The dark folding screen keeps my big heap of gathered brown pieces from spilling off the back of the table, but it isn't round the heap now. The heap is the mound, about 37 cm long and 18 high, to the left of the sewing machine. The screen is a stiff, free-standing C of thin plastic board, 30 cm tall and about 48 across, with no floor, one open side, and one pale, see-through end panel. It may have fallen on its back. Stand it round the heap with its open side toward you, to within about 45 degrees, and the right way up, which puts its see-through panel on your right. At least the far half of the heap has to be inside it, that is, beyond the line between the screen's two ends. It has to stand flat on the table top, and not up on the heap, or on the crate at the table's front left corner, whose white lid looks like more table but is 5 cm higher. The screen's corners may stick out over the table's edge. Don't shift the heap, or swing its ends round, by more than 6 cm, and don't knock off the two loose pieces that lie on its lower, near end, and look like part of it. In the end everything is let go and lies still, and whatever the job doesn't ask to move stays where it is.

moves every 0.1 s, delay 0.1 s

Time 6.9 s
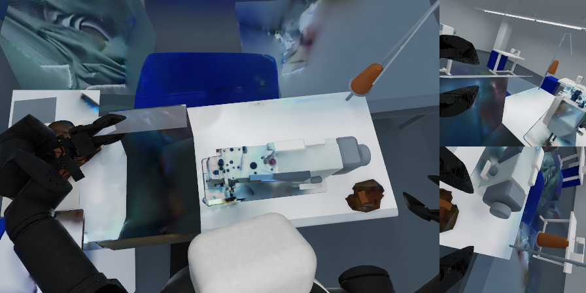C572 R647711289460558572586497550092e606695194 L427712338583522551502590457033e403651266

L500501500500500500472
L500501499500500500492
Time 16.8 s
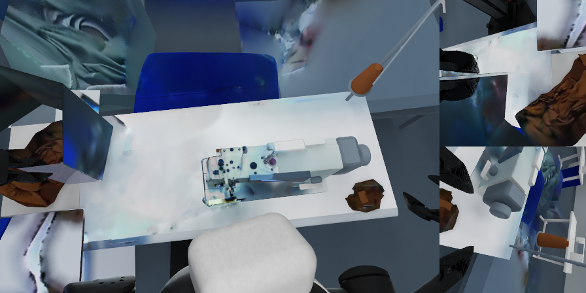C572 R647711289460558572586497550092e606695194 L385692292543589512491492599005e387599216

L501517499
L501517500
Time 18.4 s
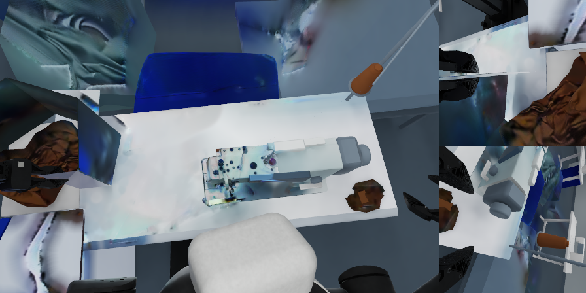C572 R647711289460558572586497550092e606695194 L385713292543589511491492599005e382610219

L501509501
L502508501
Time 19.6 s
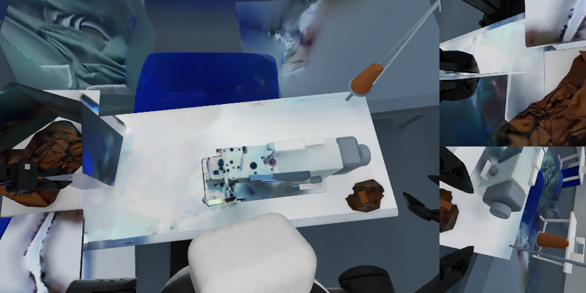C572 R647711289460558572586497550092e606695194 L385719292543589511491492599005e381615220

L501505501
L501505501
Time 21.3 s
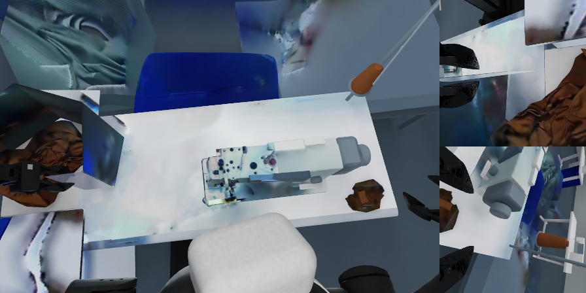C572 R647711289460558572586497550092e606695194 L385721292544589512490491599020e380617220

hold
hold
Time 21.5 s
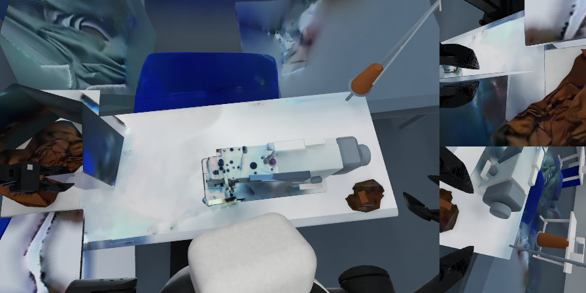C572 R647711289460558572586497550092e606695194 L385721292544589512490492599020e380617220

L497488499500500500517
L494476499500500500517
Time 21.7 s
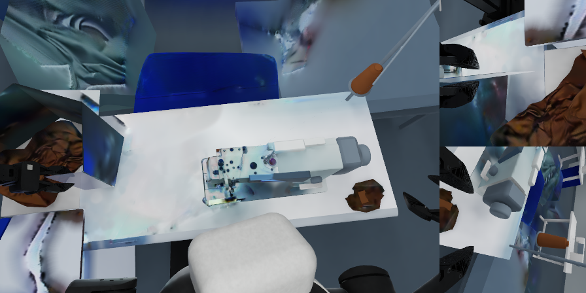C572 R647711289460558572586497550092e606695194 L385720292544589512490492599022e381616220

L488458500501500501536
L486448499501500501528
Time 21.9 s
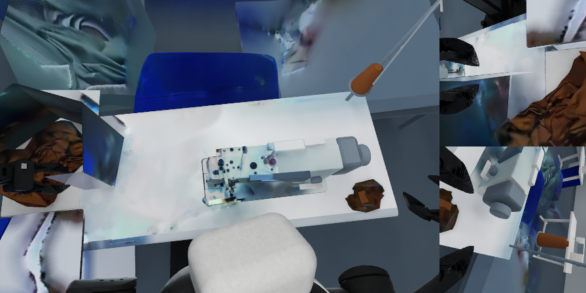C572 R647711289460558572586497550092e606695194 L384714292545589511490492599036e382613220

L483442499500500501540
L483443498500500501530
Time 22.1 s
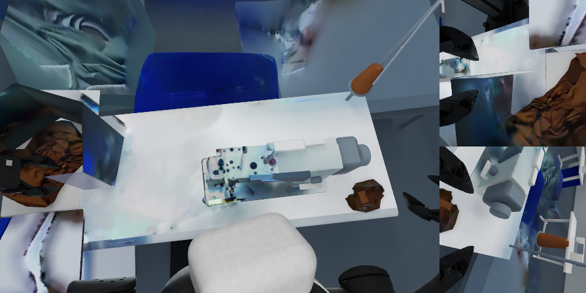C572 R647711289460558572586497550092e606695194 L381703291545589511491492599058e383607218

L480449494501500501530
L477455489501499501518
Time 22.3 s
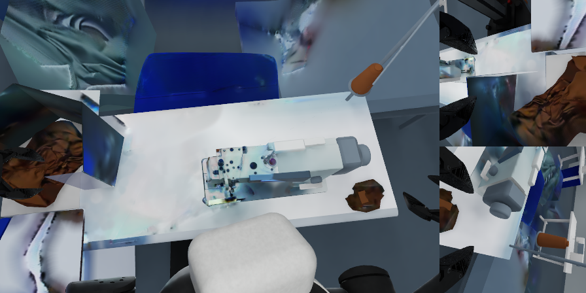C572 R647711289460558572586497550092e606695194 L378692290544589511491492599079e385603217

L484475493501499501509
L494492499
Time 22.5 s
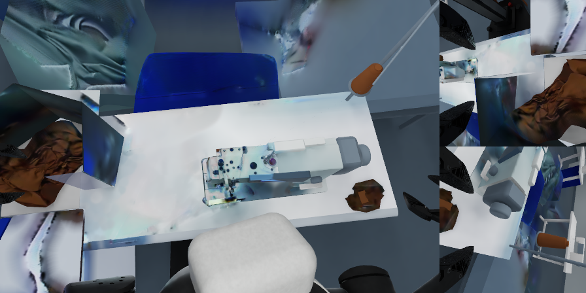C572 R647711289460558572586497550092e606695194 L374684288544589512490492599091e386601215

hold
hold
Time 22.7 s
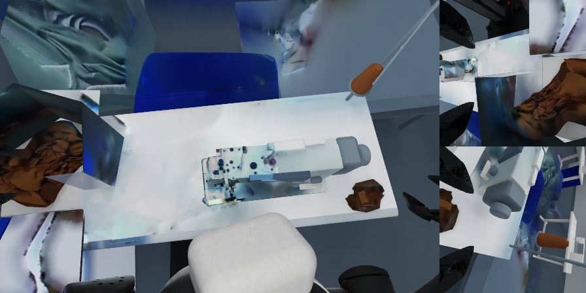C572 R647711289460558572586497550092e606695194 L373683288543589512490491599093e386601215

hold
hold
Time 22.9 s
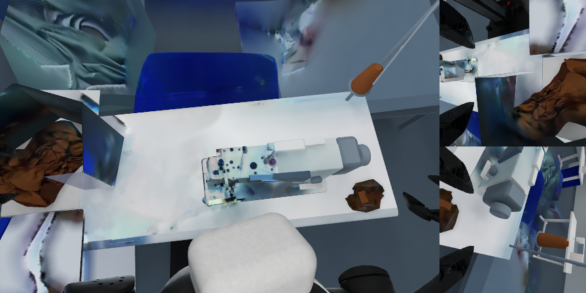C572 R647711289460558572586497550092e606695194 L373683288543589512490491599093e386601215

hold
hold
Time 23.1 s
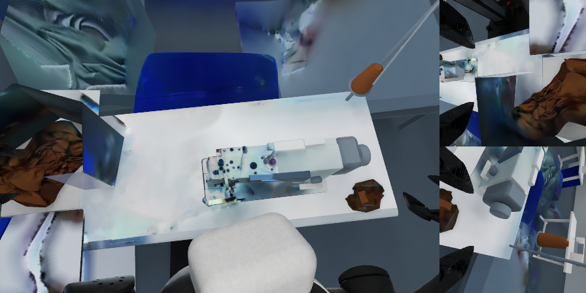C572 R647711289460558572586497550092e606695194 L373683288543589512490491599093e386601215

hold
hold
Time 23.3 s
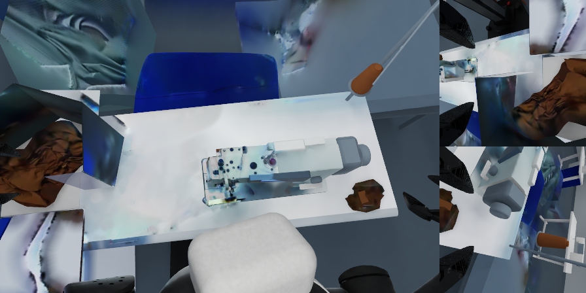C572 R647711289460558572586497550092e606695194 L373683288544589512490491599093e386601215

hold
hold
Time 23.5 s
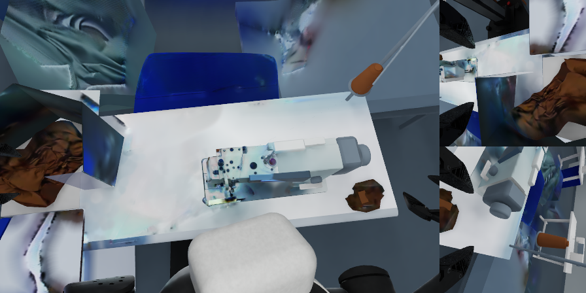C572 R647711289460558572586497550092e606695194 L373683288544589512490491599093e386601215

hold
hold
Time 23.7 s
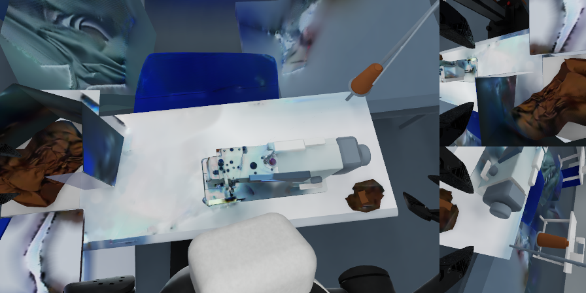C572 R647711289460558572586497550092e606695194 L373683288544589512490491599093e386601215

done
